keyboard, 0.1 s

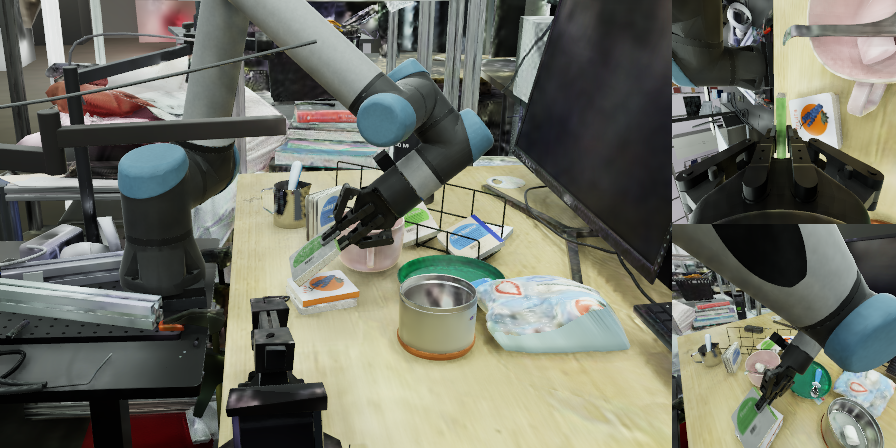R -4 481 1139, -78 61 -10, 61 79 8, 12. Camera 586, 0 37 93, 100 0 0

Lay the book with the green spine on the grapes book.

> f4 x9
